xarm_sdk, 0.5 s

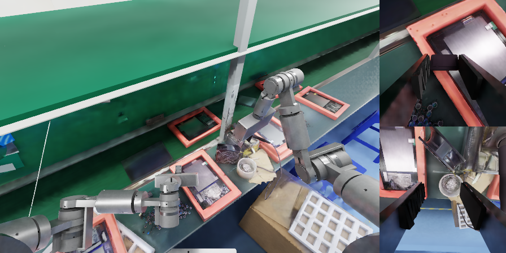R 557 -242 233, 8 5 -100, 59 -81 0, 44. L 480 34 68, 56 -8 -82, -1 -100 10, 35. Base. Camera 61 0 842, 69 0 -72, 0 -100 1
right.set_servo_cartesian([557.0, -241.9, 232.8, 180.0, -5.3, 36.3])
right.set_gripper_position(392)
left.set_servo_cartesian([480.5, 34.3, 67.8, 173.2, -34.2, 3.5])
left.set_gripper_position(307)
base.move(0.0, 0.0, 0.0)

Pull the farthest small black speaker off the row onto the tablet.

right.set_servo_cartesian([617.9, -335.2, 221.8, 179.9, -3.5, 31.3])
right.set_gripper_position(387)
left.set_servo_cartesian([489.6, -26.3, 51.8, 179.7, -49.7, -14.2])
left.set_gripper_position(0)
base.move(0.0, -0.3, 0.0)
